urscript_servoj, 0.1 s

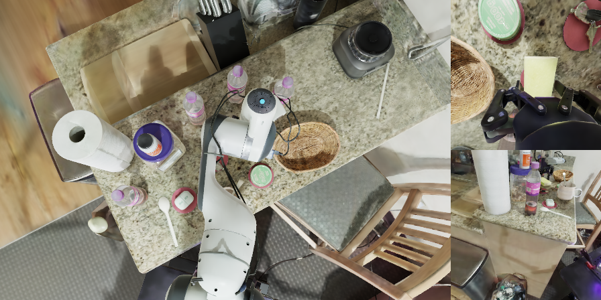R joints 10 41 -8 -72 6 113 1, 740 64 12, -1 -1 -100, 1 100 -1, 86. Camera 487 80 1079, 16 5 -99, 28 -96 0
servoj([0.1767, 0.7193, -0.1323, -1.2549, 0.1038, 1.9706, 0.0181])
rq_move(1)

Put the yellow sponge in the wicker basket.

servoj([0.1809, 0.6907, -0.1317, -1.3067, 0.1051, 2.0009, 0.0175])
rq_move(117)
